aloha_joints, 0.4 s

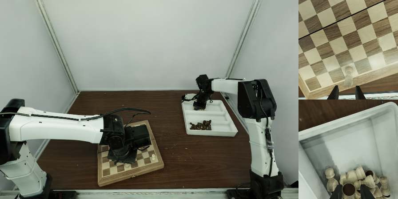R joints 11 129 101 -43 -1 -58, 503 -298 38, 33 7 -94, 89 -36 28, 27. L joints -74 98 73 -62 -16 -66, 129 105 99, 27 1 -96, -12 -99 -5, 23. Camera -177 6 656, 78 0 -63, -1 -100 -1
[-1.299, 1.708, 1.276, -1.077, -0.272, -1.160, 0.24, 0.196, 2.247, 1.767, -0.743, -0.015, -1.012, 0.29]

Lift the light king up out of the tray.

[-1.298, 1.681, 1.279, -1.080, -0.271, -1.160, 0.24, 0.196, 2.247, 1.767, -0.743, -0.015, -1.012, 0.28]
